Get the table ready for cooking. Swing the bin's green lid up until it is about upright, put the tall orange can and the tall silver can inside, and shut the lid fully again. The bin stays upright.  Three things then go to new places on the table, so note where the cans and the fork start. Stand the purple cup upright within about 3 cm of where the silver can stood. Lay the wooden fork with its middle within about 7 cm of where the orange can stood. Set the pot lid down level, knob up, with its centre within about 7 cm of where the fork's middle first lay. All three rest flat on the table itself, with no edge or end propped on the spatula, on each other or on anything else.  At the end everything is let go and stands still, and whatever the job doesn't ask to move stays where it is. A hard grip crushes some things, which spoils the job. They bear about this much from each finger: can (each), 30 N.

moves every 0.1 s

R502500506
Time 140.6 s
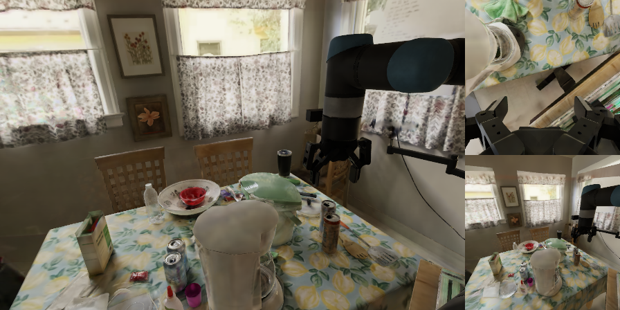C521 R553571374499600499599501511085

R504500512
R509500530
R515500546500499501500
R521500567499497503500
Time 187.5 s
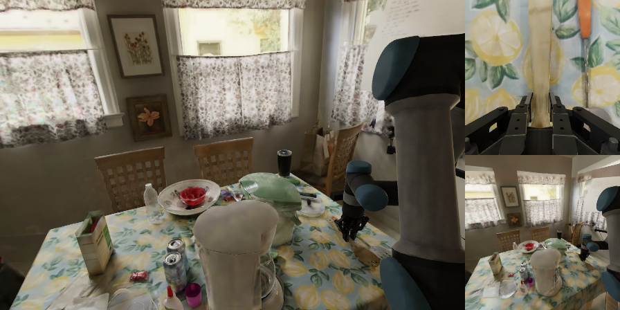C521 R600665433500600500597500522019

R460503438501479500490
R443502454501474500490
R438498473501475500490
R437495486501477500490
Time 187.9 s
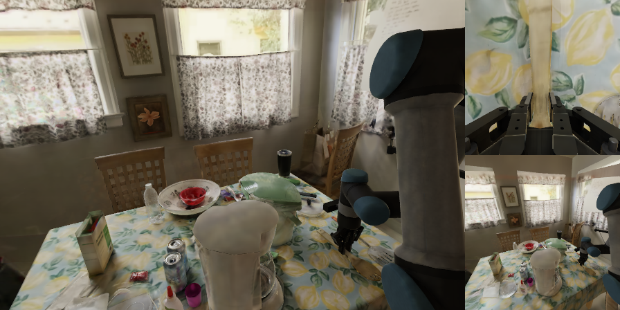C521 R588665421500600500592500540019

R448495495501483500490
R460496500500489500490
R474497502500493500490
R484498503500496500490
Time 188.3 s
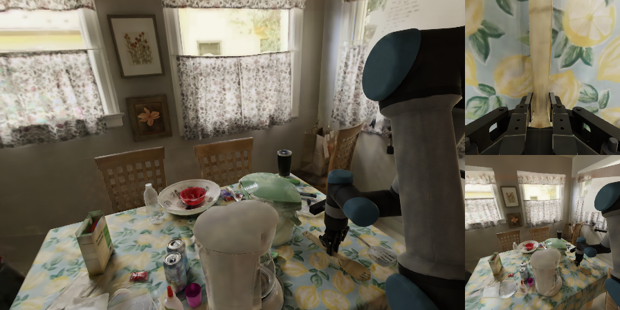C521 R578665420500600500586500550019

R492499503
R496500503
R498500502
R499500502
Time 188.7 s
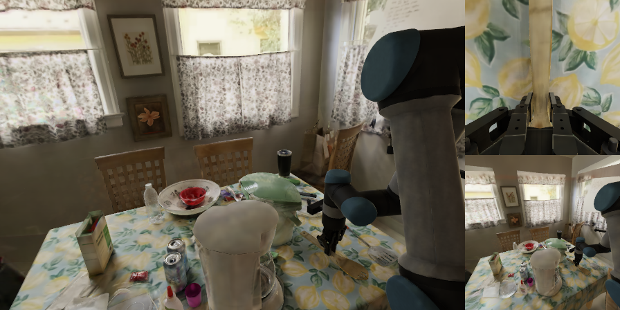C521 R576665420500600500586500551019

R499500502
hold
hold
hold
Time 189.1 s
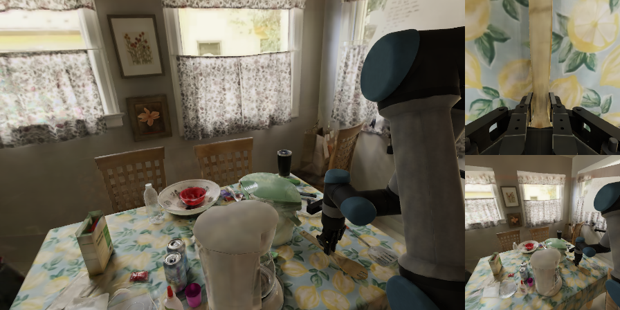C521 R576665421500600500586500552019

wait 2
R500505499
R500510500
R500516500
R500519500
R500519500
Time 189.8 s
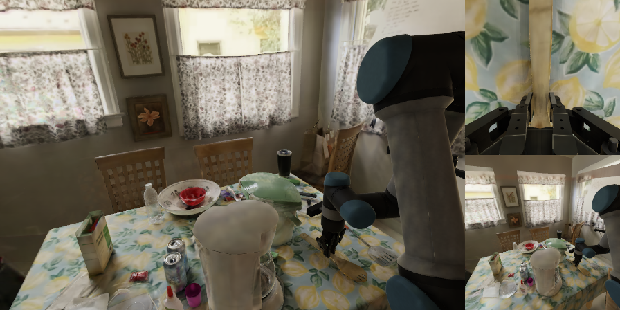C521 R576668421500600500586500552019

R500517500
R500512500501501500527
R500508500501501500527
R500505500501501500527
